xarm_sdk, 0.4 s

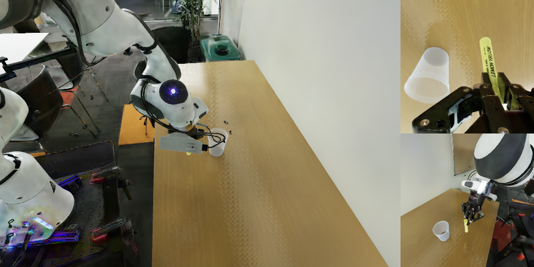R 494 112 177, 20 36 -91, -87 49 1, 16. Camera 324 -467 798, 25 67 -70, 94 -35 1
arm.set_servo_cartesian([493.6, 112.2, 177.0, 179.5, 24.4, -119.5])
arm.set_gripper_position(153)

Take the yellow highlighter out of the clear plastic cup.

arm.set_servo_cartesian([479.1, 111.3, 134.6, 179.6, 29.1, -117.3])
arm.set_gripper_position(0)
